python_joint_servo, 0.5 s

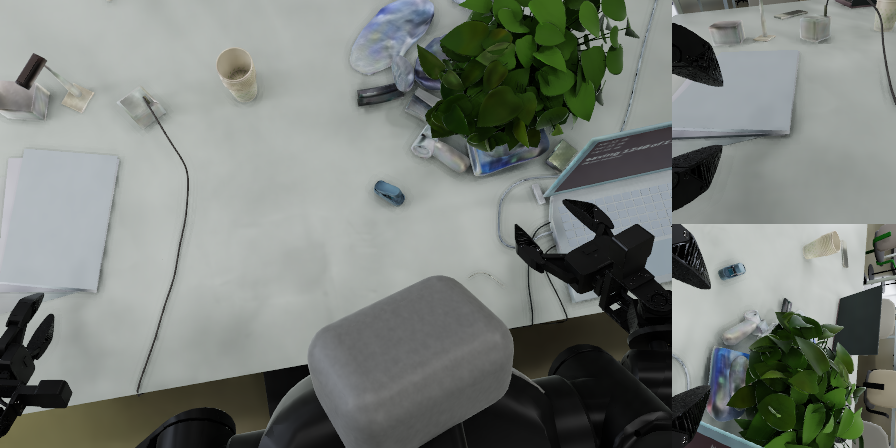R joints 58 -9 -48 -160 -31 44 32, 272 -328 237, 79 24 -57, 28 -96 -1, 92. L joints 36 50 41 -60 -60 -59 2, 277 618 68, 74 -19 -64, -62 16 -77, 60. Camera 156 48 1130, 17 -3 -98, -18 -98 0
right.servo_j([1.016, -0.160, -0.837, -2.791, -0.534, 0.765, 0.558])
right.gripper.move(0.092)
left.servo_j([0.635, 0.873, 0.717, -1.044, -1.048, -1.022, 0.031])
left.gripper.move(0.060)

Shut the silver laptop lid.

right.servo_j([0.747, -0.504, -1.109, -2.690, -0.873, 1.258, 0.489])
right.gripper.move(0.064)
left.servo_j([0.635, 0.873, 0.717, -1.044, -1.048, -1.024, 0.031])
